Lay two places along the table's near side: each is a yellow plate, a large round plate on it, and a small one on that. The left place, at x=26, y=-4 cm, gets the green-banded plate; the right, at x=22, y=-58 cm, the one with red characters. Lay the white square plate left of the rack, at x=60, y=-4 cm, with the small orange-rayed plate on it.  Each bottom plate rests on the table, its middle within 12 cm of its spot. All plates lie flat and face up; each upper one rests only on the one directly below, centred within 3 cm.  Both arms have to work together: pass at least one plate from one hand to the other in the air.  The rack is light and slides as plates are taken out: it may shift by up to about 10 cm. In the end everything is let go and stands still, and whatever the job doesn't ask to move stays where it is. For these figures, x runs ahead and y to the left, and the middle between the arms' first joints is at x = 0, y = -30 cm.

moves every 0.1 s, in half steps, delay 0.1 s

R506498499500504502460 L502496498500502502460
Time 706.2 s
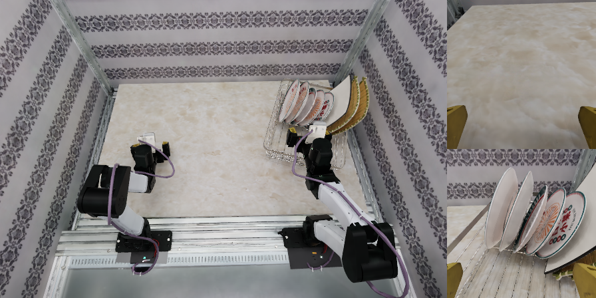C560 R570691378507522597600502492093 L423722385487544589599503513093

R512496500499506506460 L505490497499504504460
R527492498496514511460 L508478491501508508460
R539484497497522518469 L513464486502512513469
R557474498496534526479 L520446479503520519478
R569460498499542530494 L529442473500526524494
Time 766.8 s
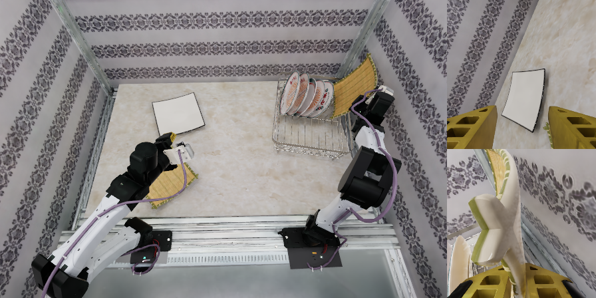C560 R629682410533536588585530456008 L461678357536539585541575448041

R491362492525496474493 L507500507510500504500
R492342490523496472493 L532504501515510509500
R491346492523496472493 L532506501513510508500
R491352492525496472493 L524508502509506506500
R490338488524496468493 L532506501515510509500
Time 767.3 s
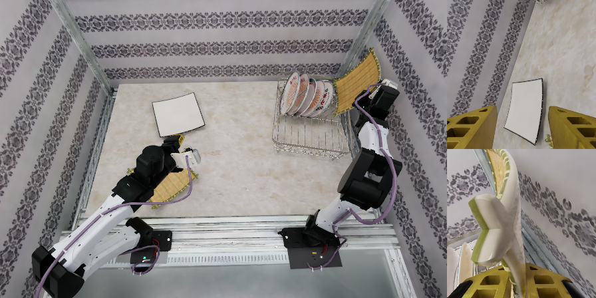C560 R630676410533535588586527457008 L467680356541537584534579449041

R488354488519496471493 L526504502513508506500
R490358488521496471493 L526504500511508506500
R490350486522498469493 L538506501515512509500
R489342482518498469493 L564510495520520514500
R489346484520498469493 L553512497518516511500
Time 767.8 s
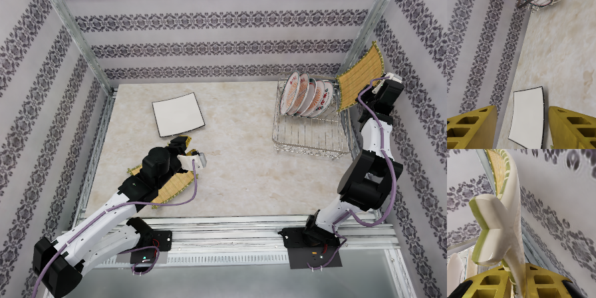C560 R630670411534534588587523457008 L473681355546534582526583451041

R489358484521498471493 L526504502513508506500
R487378482521498475493 L507492507512500502500
R485378479518496477493 L532496501517510505500
R483362479520496477493 L560508496520520512500
R485358481522496477493 L551510497518516511500
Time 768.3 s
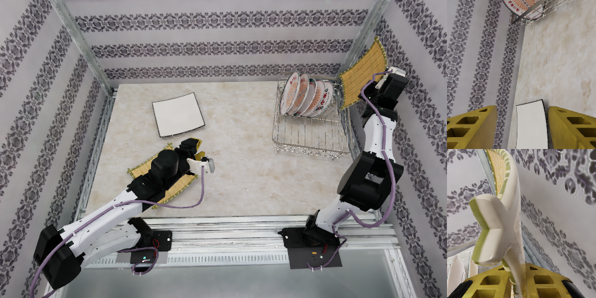C560 R630666410535535587588520457008 L479683355551532580517587454041

R485364481524496476493 L533504498515510507500
R480354472524494478493 L541498497519514507500
R474336463524492480493 L564506493522522512500
R476336463524492480493 L554510493518518511500
R475346467526492478493 L531500497513510504500
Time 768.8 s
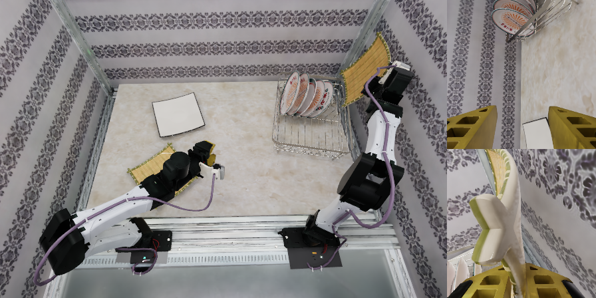C560 R630658410534535587588520457008 L491687353559531574502592460041

R473368469526492480493 L512484502513504498500
R464364459523488484493 L531492499514510502500
R456346450523484486493 L550504494515518507500
R459344452525486484493 L546504494513516506500
R467352456527488482493 L531490495510512500500
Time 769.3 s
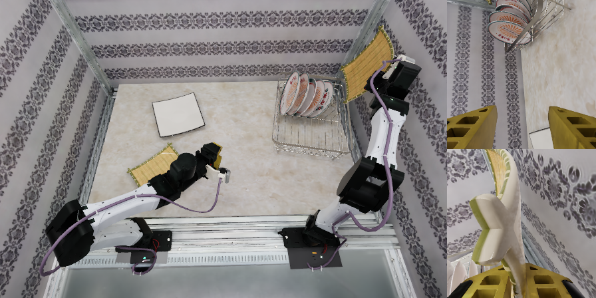C560 R627651408532535588589521459008 L496690352562531572494594465041

R466356451527488482493 L533478496513512498500
R455358442526484490493 L551484497514518500500
R459368444524486490493 L547486498512516500500
R444356434526482492493 L557484500514518500500
R451366443526486490493 L543472499515514496500
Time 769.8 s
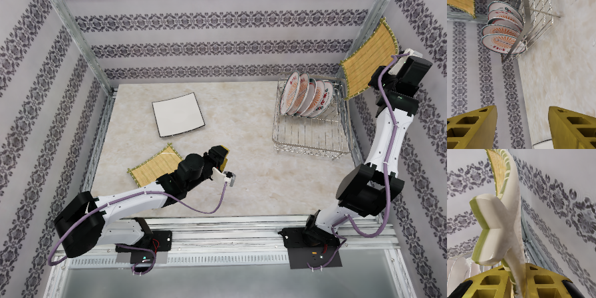C560 R624643404527534590590523464008 L501693352565532569486594469041

R454374447526486490493 L541470499513512494500
R441384439527484498493 L540474505511510494500
R427390429525480506493 L549480512511510496500
R408400419524476516493 L550482517509510495500
R420404432523480510493 L537480510507508493500
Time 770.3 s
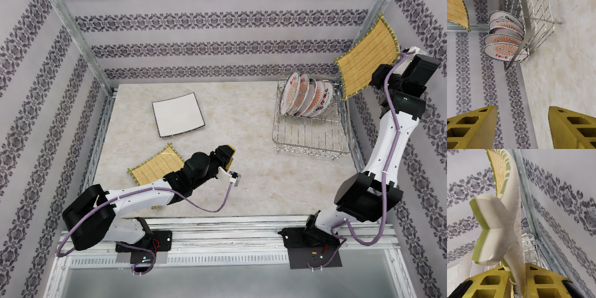C560 R618636398520534592590530469008 L506694353568531566482595474041

R414420432522478514493 L531476509508506491500
R434436448519482509493 L525474506506504491500
R423462450514480515493 L523476506505504493500
R413484449510478522493 L518476503505504493500
R415492451510480522493 L516476503505504493500
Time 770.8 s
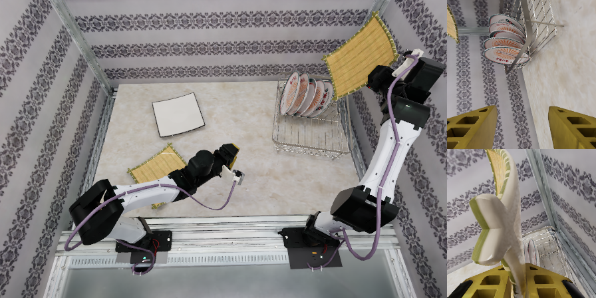C560 R609631390509533594587543477008 L509694355569530566482595475041

R409496452510478524493 L516480501503504492500
R404496455512476524493 L516480501503504492500
R410494458512478522493 L514482500503504494500
R409498462512478524493 L508488499
R409500464514478525493 L504494499
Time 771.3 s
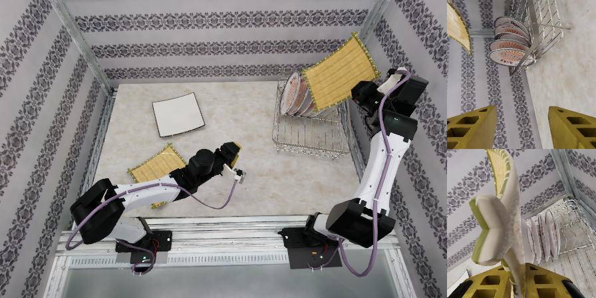C560 R598641385496539592578559478008 L511692355570527565484596477041

R412500467514478525493
R414498469516478523493
R414494471518478523493
R416494471520478524493
R414496471520478526493
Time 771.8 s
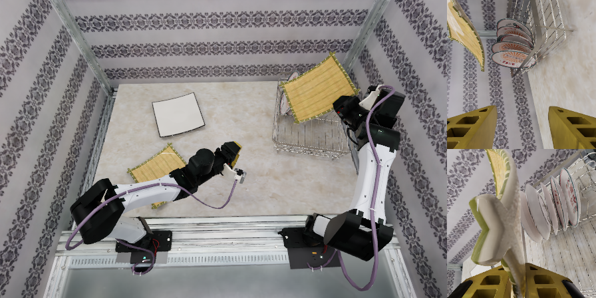C560 R586654381482544588566572478008 L511691355571527565485596477041

R416498471520478526493
R418498472520478526493
R416498469520476526493
R416498469522476528493
R418496470522476526493
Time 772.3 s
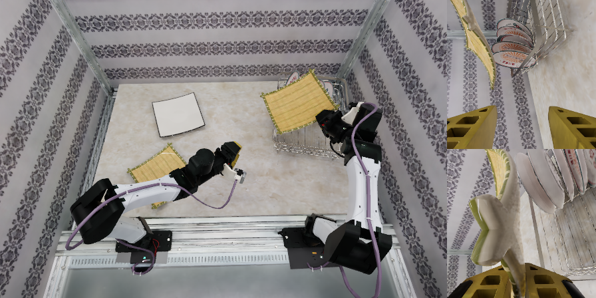C560 R575666377468543584552583477008 L511691355571527565485596477041

R420498468522476528493
R423498466521476530493
R428496467522476528493
R432500470521476530493
R440498473524478528493
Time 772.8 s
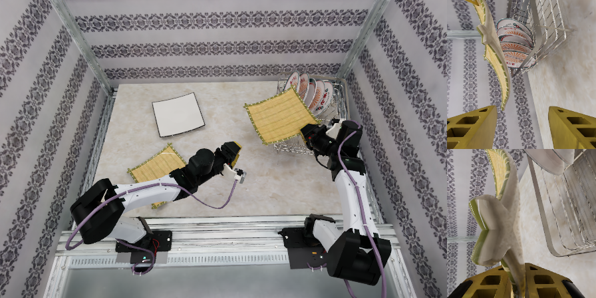C560 R564678372454539580536590476008 L511691355571527565485596477041

R449490477524480524493
R459482481525482521493
R466474484526482517493
R468474486526484515493
R472478485525484510493
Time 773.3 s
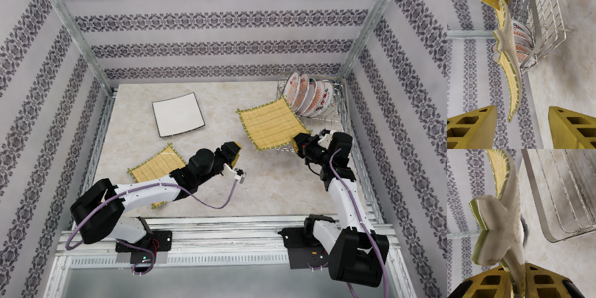C560 R559687369447534578522594474008 L511691355571527565485596477041

R474480487521484508493
R478476488521484506493
R479476490520486503493
R482480489518486503493
R482484489516488503493
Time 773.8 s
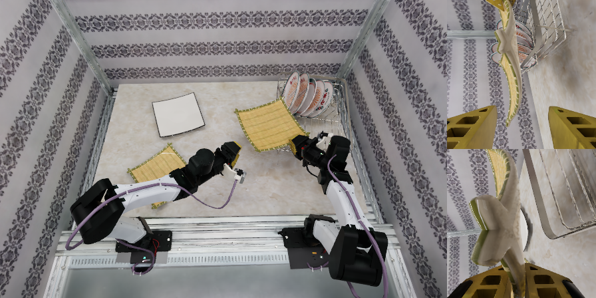C560 R558689369444530577517595476008 L511691355571527565485596477041

R482486487516488503493
R484488487514488502493
R484488489514486500493
R484482489516486501493
R484480489518488499493
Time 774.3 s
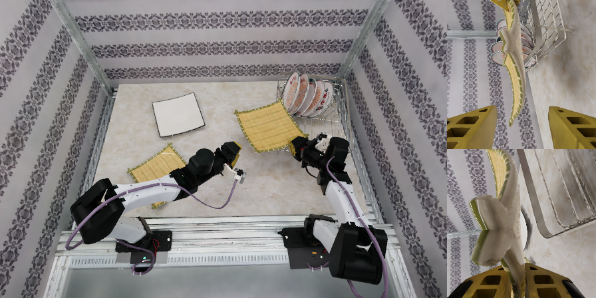C560 R558691369443530577515595473008 L511691355571527565485596477041

R484476487518488499493
R486474489518488499493
R486472489518488499493
R486472489518488499493
R486474489516490499493
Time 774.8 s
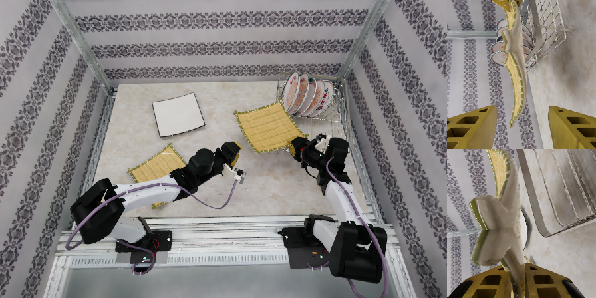C560 R558691368442529576515596474008 L511691355571527565485596477041

R489478492514492498493
R495482495511494498493
R496490497507496497493
hold
hold
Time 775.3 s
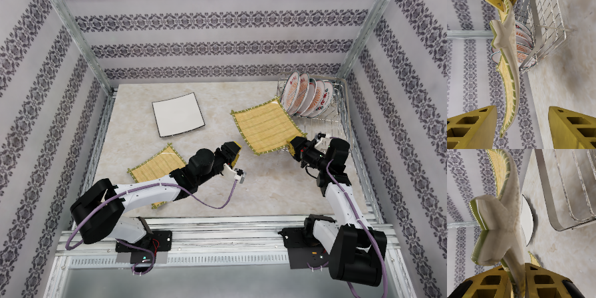C560 R556688367439524575515597481008 L511691355571527565485596477041

hold
R502504500
R502504500
R502504500
R502502500
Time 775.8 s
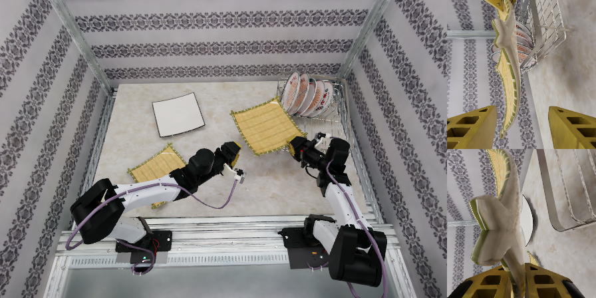C560 R556688367439524575516597482008 L511691355571527565485596477041

R502502500
R502504500
R502504500
R502504500 L514498511
R502504500 L529494521504502501500
L538496529
L536498528
L523494520
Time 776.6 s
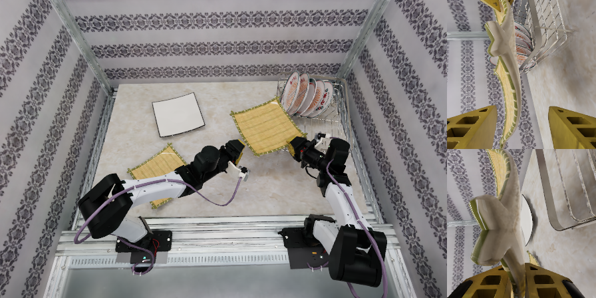C560 R556688367439524575516597482008 L515693358571529565482596477041

L521490520505500495500
L521484518505500493500
L521482518506500491500
L517480519506500491500
L517478519506500491500
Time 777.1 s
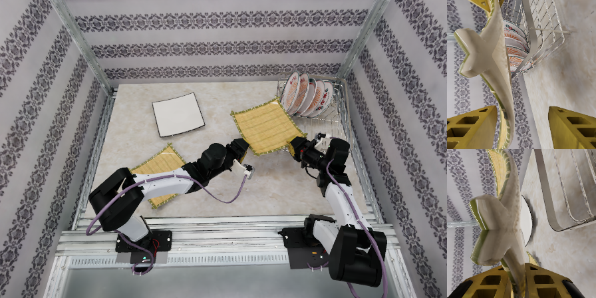C560 R556688367439525575516597481008 L519696360570531564480595476041

L519476519506500491500
L516476515506502491500
L512478512506502491500
L512480510506502491500
L512480512506502491500
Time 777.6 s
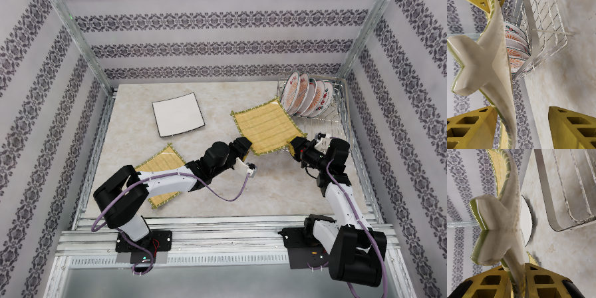C560 R556688367439525575516597481008 L521696362570531564480595476041

L512478512506500491500
L510476510506500489481
L508474510508500489481
L507476509506500491490
L503486507505500493500
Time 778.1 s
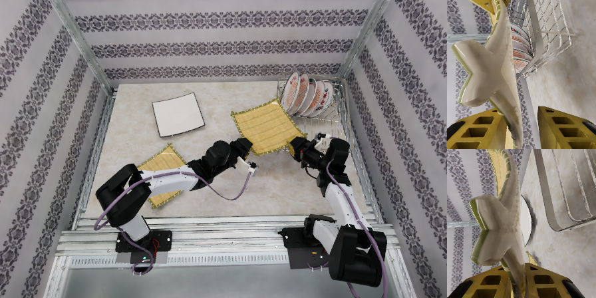C560 R556688367439525575517597481008 L523695363571530564481595477023

L503484507505500493500
L503484507505500493500
L503486507503500494500
L501488504
L499492504
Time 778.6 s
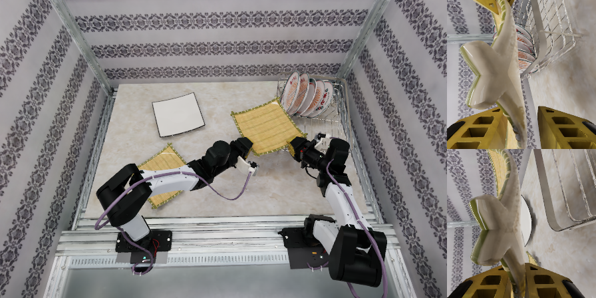C560 R556688367439525575517597481008 L523695363571528564483596478023

L499494504
L499494504500500498477
L500498502500500500477
L500498500502500500490
R500506498 L500504498505502505492
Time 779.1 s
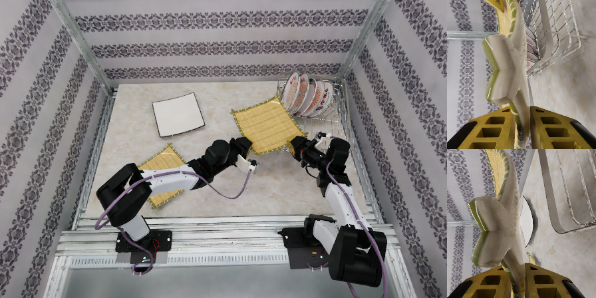C560 R556687367439523576517597484008 L523693364572526565487596476009

R498508498 L499506496505504507492
R498508498 L498504498505504507492
R498508498 L501506496505504507492
R500506498 L498504498505502507492
R498506498 L499506496505502505492
R498506498 L499506496503502505492
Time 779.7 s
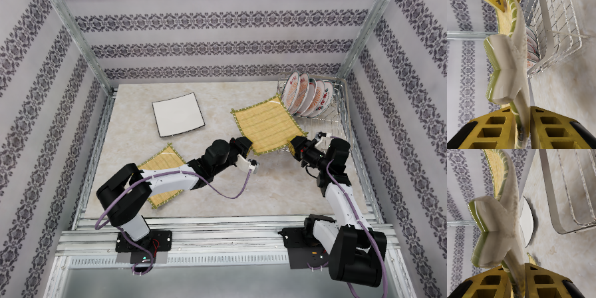C560 R556687367439523576517597484008 L523693364572526565487596477009

R498506498 L499506496
R500506498 L499506496
R500506498 L499506496
R500506498 L498506498
R498504498 L498506498
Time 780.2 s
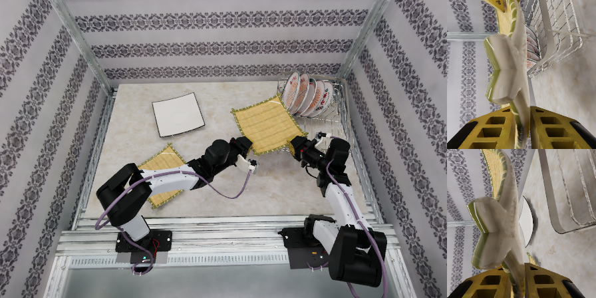C560 R556687367439523576517597484008 L523693364572525565486596478009

R498504498 L498506498
R498504500 L498506498
L498506498
L498504500
hold
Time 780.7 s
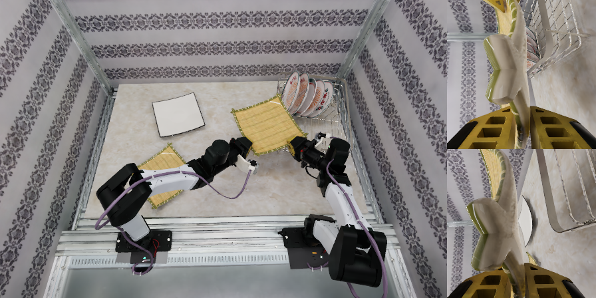C560 R556688367439524576517597483008 L523693364572526565485596478009

hold
hold
R502510498496502501530 L502482500505500497492
R503520496492504501530 L504462503510500490492
R510518492492504499521 L505446505507498481493
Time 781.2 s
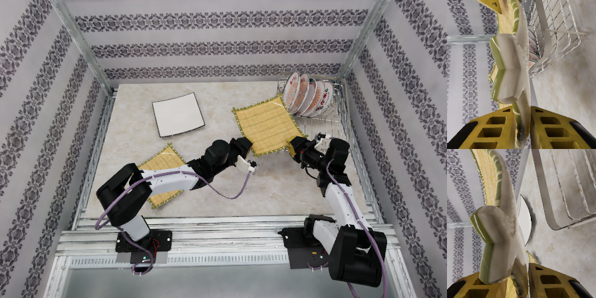C560 R556689367439526575515597479026 L523694364572527564481596482008

R517516487495504495500 L508416512506494466493
R526502476503502494500 L510412514502494462493
R534486469509500493500 L510408514499492457493
R535478461514498492500 L510412512497492459493
R531476459516494489500 L508416512497490459493
